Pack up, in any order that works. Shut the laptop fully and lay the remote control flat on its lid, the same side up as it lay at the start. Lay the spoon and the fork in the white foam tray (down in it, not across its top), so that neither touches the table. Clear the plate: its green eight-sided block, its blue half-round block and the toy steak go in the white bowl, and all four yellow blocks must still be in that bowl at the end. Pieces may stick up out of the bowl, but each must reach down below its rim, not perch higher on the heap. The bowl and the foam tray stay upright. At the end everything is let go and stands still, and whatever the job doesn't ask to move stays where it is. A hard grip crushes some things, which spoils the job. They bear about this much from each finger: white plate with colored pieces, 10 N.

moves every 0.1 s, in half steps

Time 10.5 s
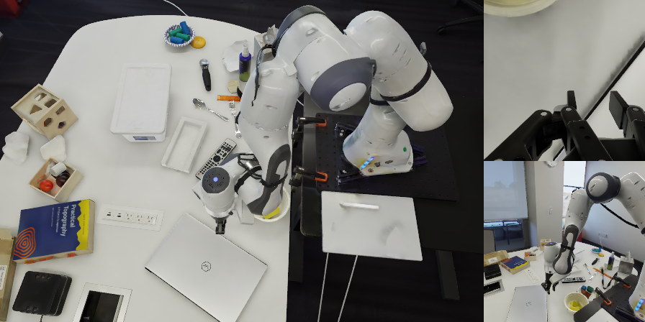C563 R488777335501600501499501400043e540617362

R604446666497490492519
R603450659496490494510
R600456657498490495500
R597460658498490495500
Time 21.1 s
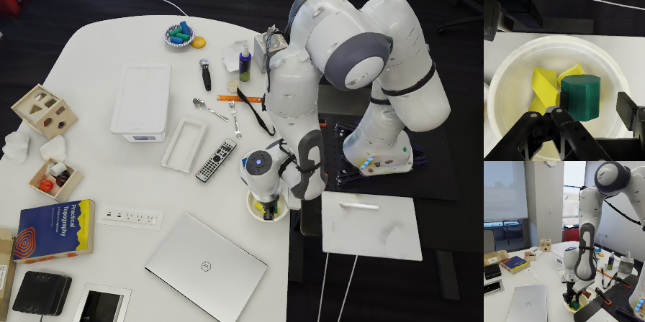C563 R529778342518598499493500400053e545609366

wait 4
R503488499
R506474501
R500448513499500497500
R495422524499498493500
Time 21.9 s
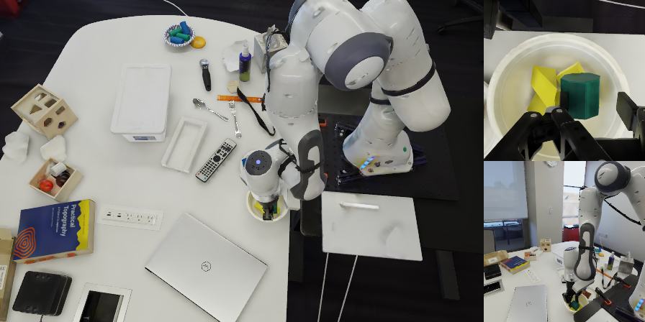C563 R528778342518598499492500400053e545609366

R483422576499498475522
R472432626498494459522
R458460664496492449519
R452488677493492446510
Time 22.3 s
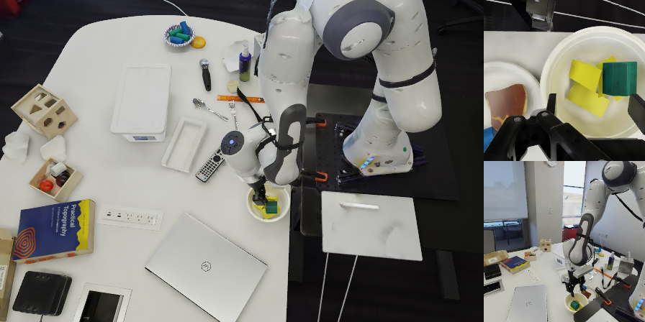C563 R523770359535594500492503400074e546605380

R455514663489492444500
R460536647490492442500
R467544613490492451500
R472546586491492458500
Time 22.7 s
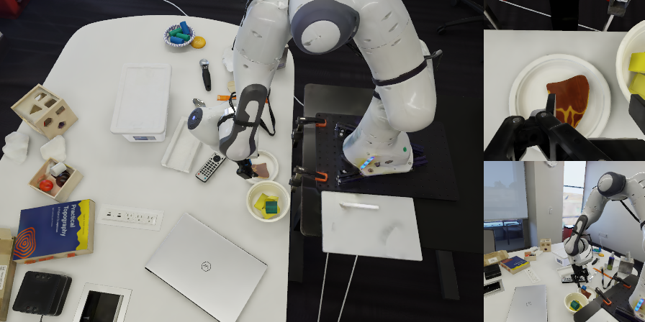C563 R518772380555584499493503400075e540613391

R485530550493492472500
R491512527493492481500
R498496514494492488500
R500484513495492493500
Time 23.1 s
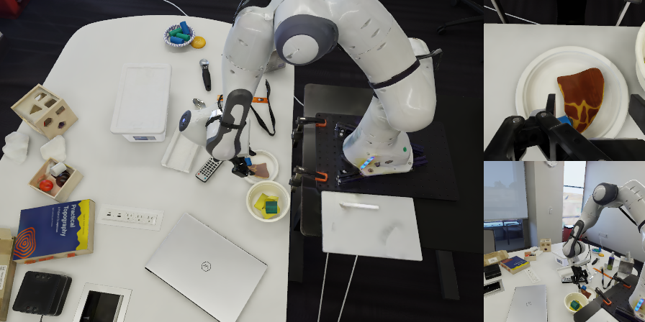C563 R515779385563578497494502400075e534623393

R501478512496492494500
R503478512496494494500
R504482511497494496500
R503486508
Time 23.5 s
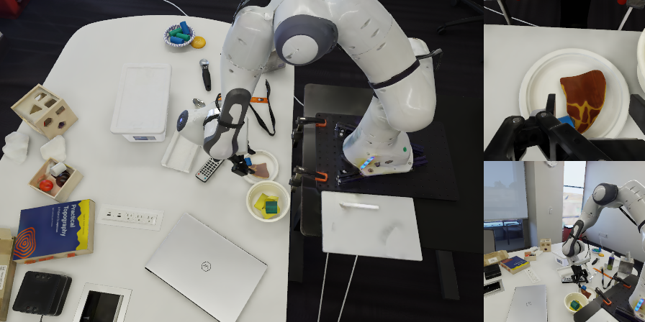C563 R515777386565576498496501400075e534623394

R504490506
R504490502
R503492499
R504496497
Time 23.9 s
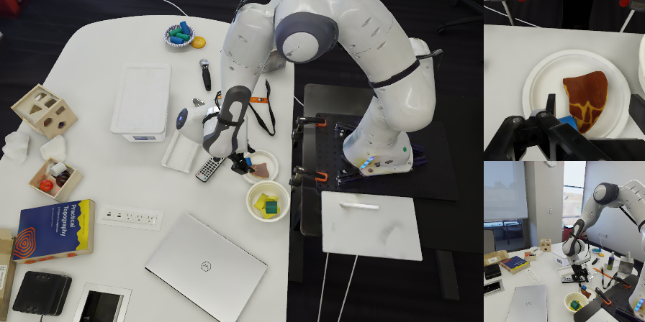C563 R515776386565576498497500400075e534623394

R504498497
R505500498
R507500499
R504500500
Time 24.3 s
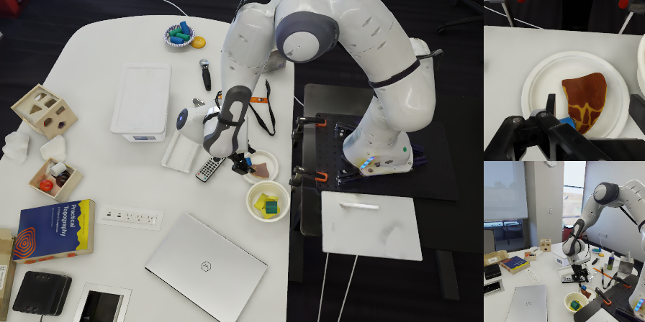C563 R516776386565576498497500400075e534622394

hold
hold
hold
hold
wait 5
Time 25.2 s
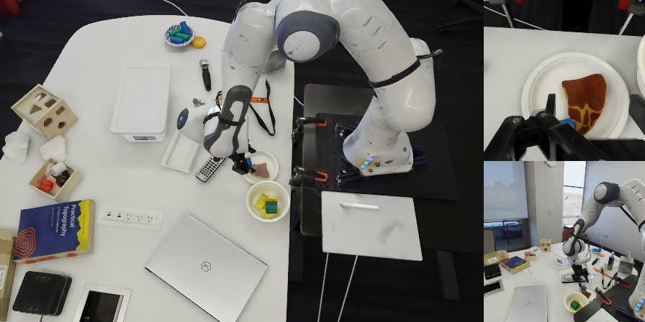C563 R516776386565576498497500400075e535622394

R516520499502504501500
R532536498
R534562499
R529584501
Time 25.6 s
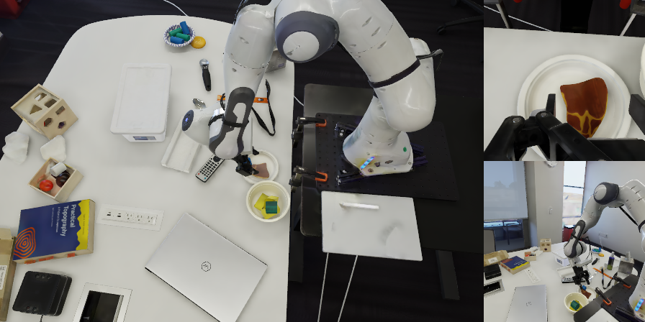C563 R519779385564577497497499400075e534623395

R517582502
R507574503
R500562504
R493552505
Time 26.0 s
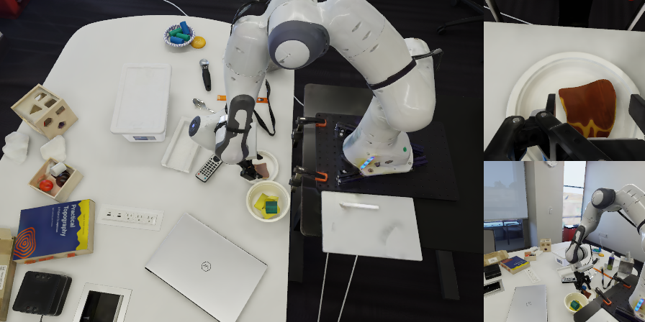C563 R523788385564576496496498400075e531629395

R488540506
R488530506
R488524506
R488520506
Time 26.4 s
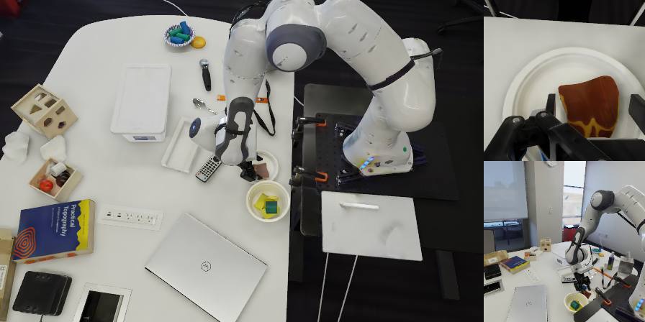C563 R523790385564577496496498400075e530631396

R490522506505502498491
R490524506505502498491
R493524505504502497494
R496520505
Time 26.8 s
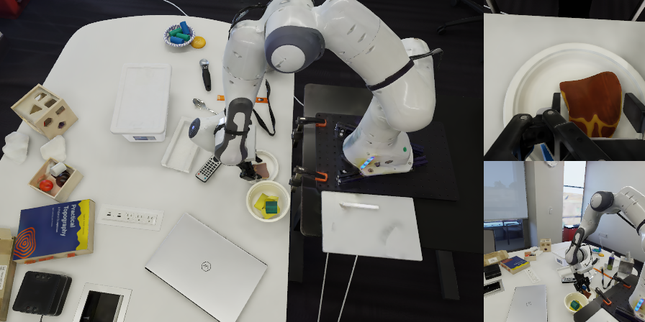C563 R522791385564577496495499400066e530632396

R496516503503500499472
R495512502503500499472
R495510502503500499475
R495510502503500499480
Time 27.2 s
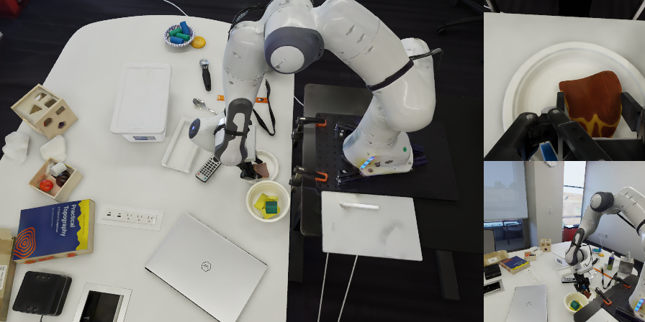C563 R522792385564576496495499400058e530632396

R495510502503500499480
R495510502503500499480
R495510502
R495510502
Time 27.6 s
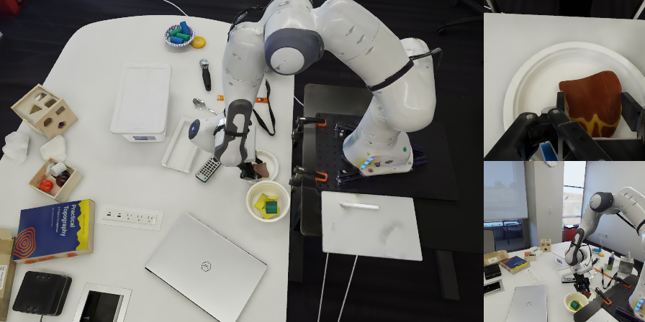C563 R522792386564576497495500400058e530632395

R495510502
R495510502
R495510502
R495510502
R499498502
R502484501
R503454499
R502422496
R505380480
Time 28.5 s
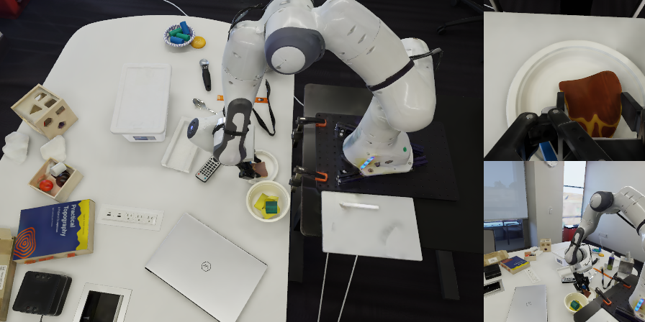C563 R521791386564577497495500400058e530632395

R513344464
R521344457
R528358456
R534398467
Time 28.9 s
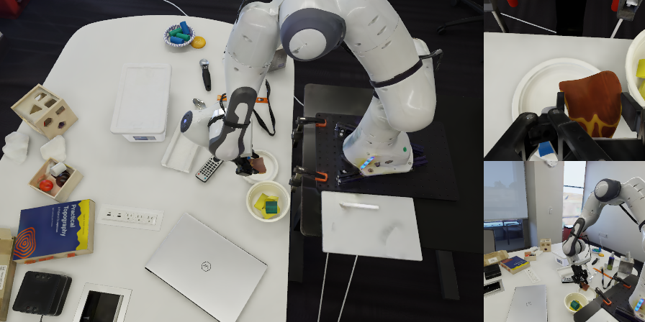C563 R518774382563577499496501400058e536619393

R536434480
R536460486498504495490
R533472487496504494490
R525478490497504496490
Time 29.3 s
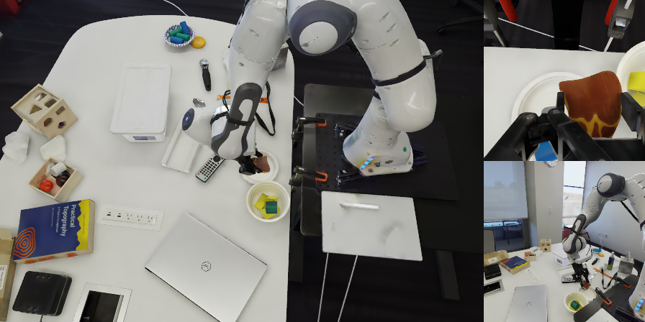C563 R521768380564576498496501400058e539614391

R512482493
R504486497
R498492499
R497498501
